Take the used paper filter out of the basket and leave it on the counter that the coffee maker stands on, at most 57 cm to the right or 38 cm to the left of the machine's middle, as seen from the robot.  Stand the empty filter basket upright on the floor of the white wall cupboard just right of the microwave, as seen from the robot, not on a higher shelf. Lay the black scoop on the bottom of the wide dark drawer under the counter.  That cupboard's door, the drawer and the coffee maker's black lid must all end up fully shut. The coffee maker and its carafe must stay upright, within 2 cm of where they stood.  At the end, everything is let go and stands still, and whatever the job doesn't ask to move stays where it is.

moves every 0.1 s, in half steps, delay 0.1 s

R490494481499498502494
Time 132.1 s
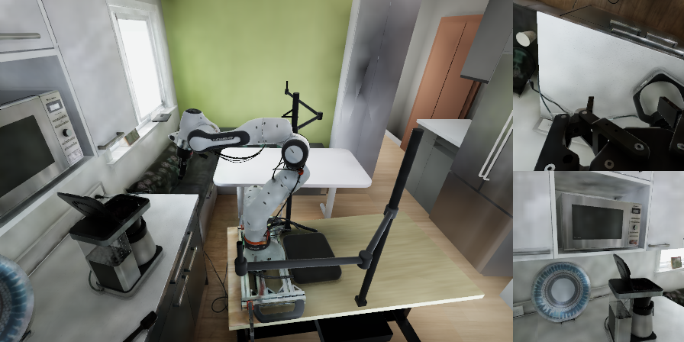C530 R408658514467594504525513404087e545606481

R481486463496498503494
R467476438495496506486
R458468421494496508490
R456464420494498508493
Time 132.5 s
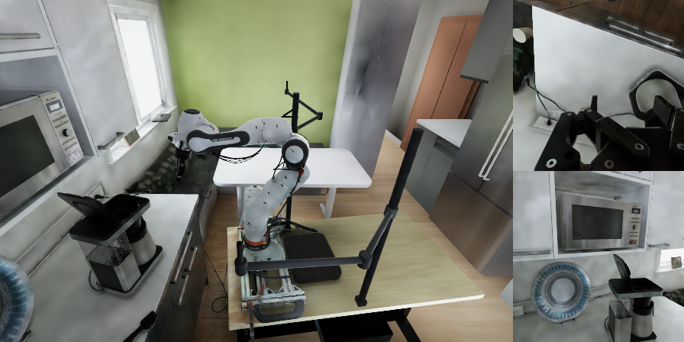C530 R406657509466594502527512405075e545606482

R453462418492498507490
R450462419491498509490
R448462418491498509493
R446464417491498509490
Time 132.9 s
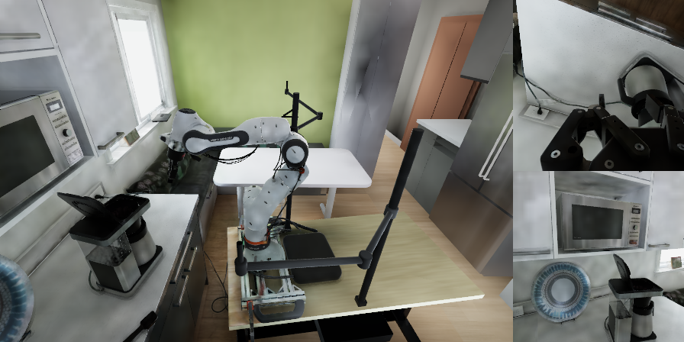C530 R400652497463593499529510405061e543605483

R447466416491498509490
R447468416492498507490
R445472415492496507489
R445474412490496506491
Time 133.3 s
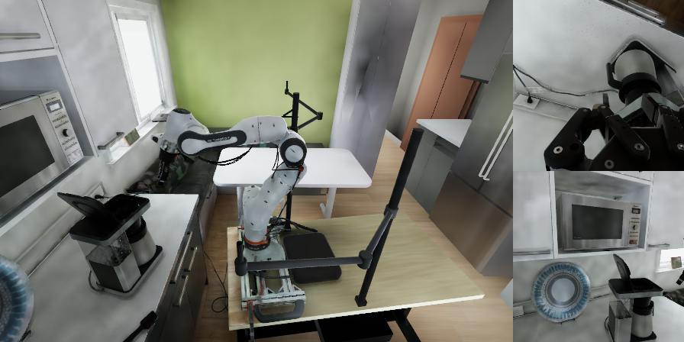C530 R394649484459591495532508405050e540603484

R444476414489496508494
R444480414489498508492
R445484412491498509492
R445486412492498507495
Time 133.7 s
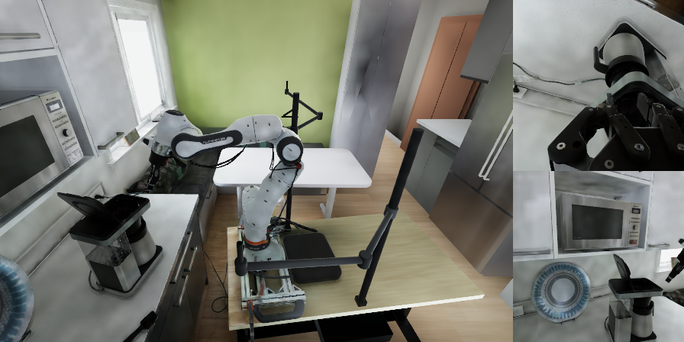C530 R387646472456589490534506406037e535601484

R446490410492496507493
R444492409489496508493
R444494409489496508495
R445496415489498508494
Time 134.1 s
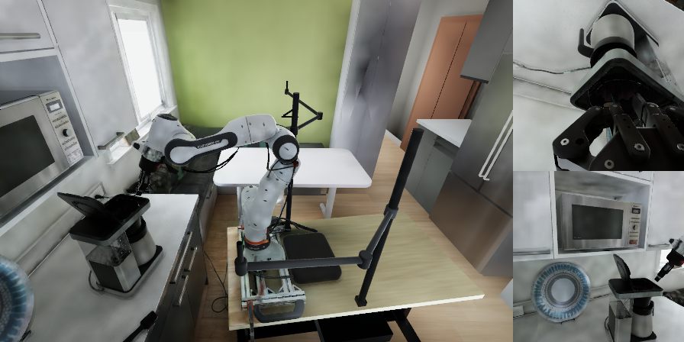C530 R381646459453587485537504407027e530599484

R451496422490498506494
R457494432493498505500
R462492444493500505500
R468492454494500503500
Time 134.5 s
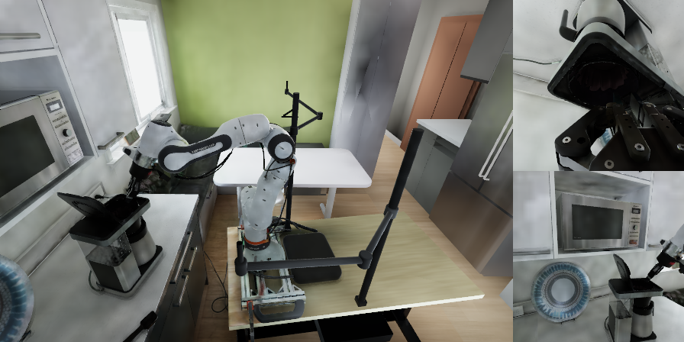C530 R375647448451585482539503408020e524597482

R473492461494500503500
R477492467494500503500
R479490471494500503500
R481490472
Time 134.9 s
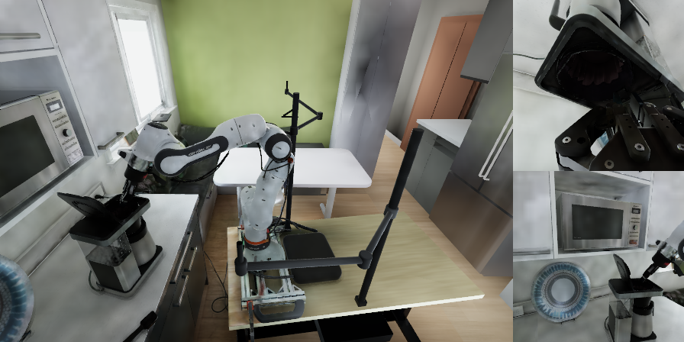C530 R372647443450584480539502408020e521596482

R481490472
R481492472
R482492475
R483492480
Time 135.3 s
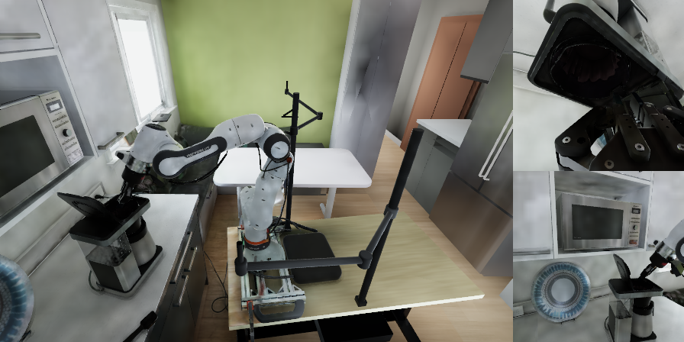C530 R371647440449584479540501408020e520596481

R485490485
R488490489
R489490490
R492490489
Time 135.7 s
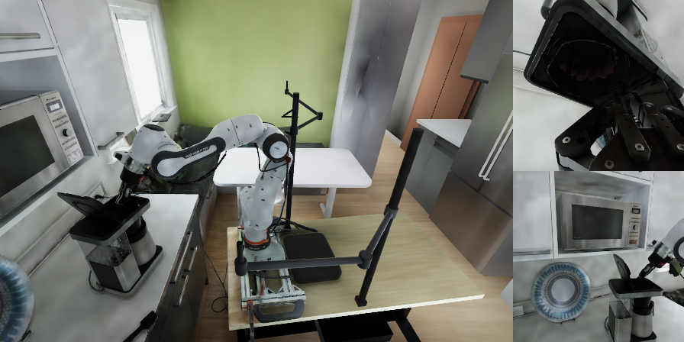C530 R370647439450584480540501408020e519595481

R492490489
R493492492
R494496495
R496498498
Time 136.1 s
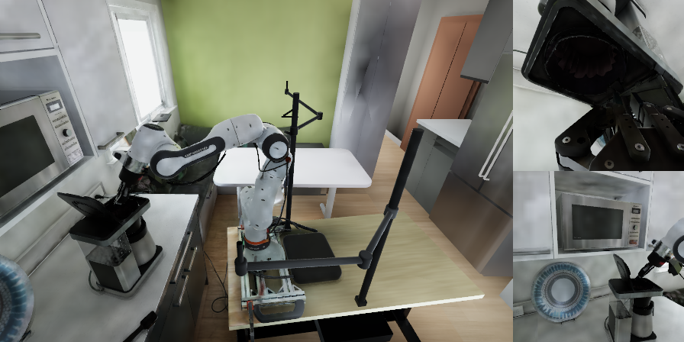C530 R369646438449583479539500408020e518595480

hold
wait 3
R502524496
R500542491
R503546490
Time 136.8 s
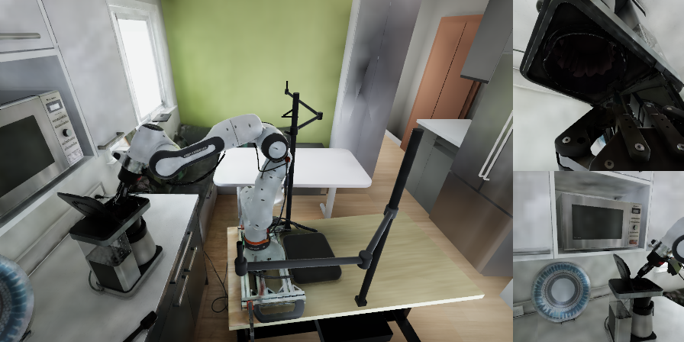C530 R369647438449583478539500408020e517595480

R505552491
R505548494
R506544497
R508538497
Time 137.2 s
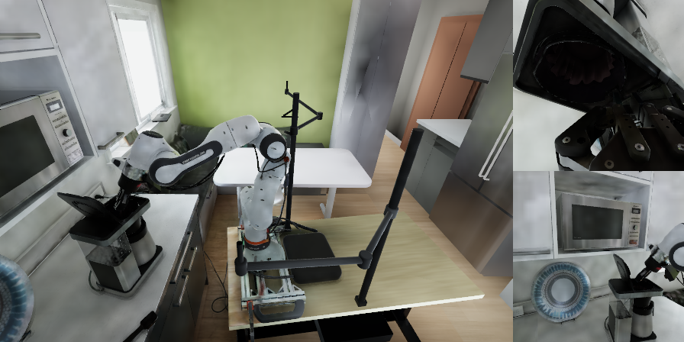C530 R368653436449583479539500408020e516595479

R510532498
R510528498
R509526500
R509526500
